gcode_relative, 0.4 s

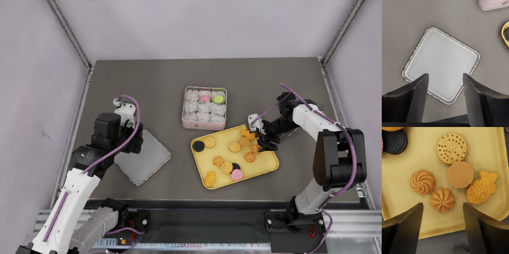R 280 -205 59, -5 64 -77, 100 8 0, 57. L 237 241 196, 73 -18 -66, -25 -97 0, 50. Camera -159 13 965, 49 4 -87, 1 -100 -4

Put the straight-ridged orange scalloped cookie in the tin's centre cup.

T1 G91 G1 X-3.5 Y0.4 Z-18.5 A-0.1 B0.4 C0.4 S58.3
T2 G91 G1 X0.0 Y0.0 Z0.0 A0.0 B0.0 C0.0 S50.2
